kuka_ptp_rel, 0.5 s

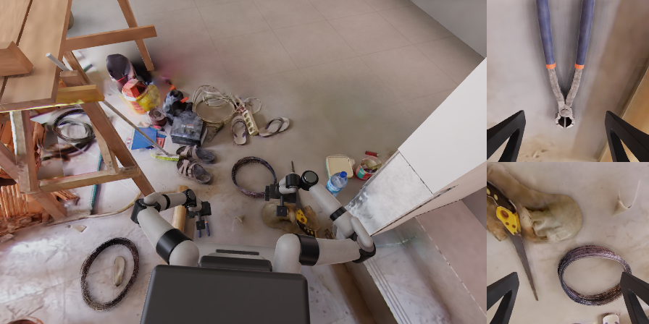R joints -35 67 -31 -125 -21 -51 -90, 360 -178 338, 1 1 -100, 4 100 1, 89. L joints -61 40 -99 -77 -46 -23 -33, 357 206 98, 0 1 -100, -23 97 1, 70. Camera -107 -7 1415, 52 0 -85, 4 -100 3

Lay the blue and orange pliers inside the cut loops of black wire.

L: PTP_REL {A1 3.46, A2 -2.73, A3 0.89, A4 4.80, A5 -2.06, A6 -0.48, A7 1.98}
L: GRIP(80.4)
